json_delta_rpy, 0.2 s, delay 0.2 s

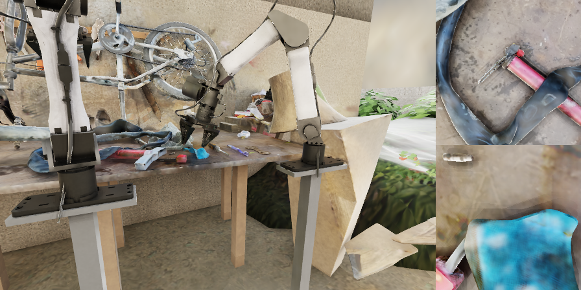R 244 0 49, 15 32 -93, 34 -91 -26, 88. L 274 355 303, 48 -1 -88, 2 -100 2, 94. Camera -476 202 207, 90 -37 -22, -38 -93 0

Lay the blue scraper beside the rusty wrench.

{"right": {"position": {"x": 0.0, "y": 0.4, "z": -1.3}}}
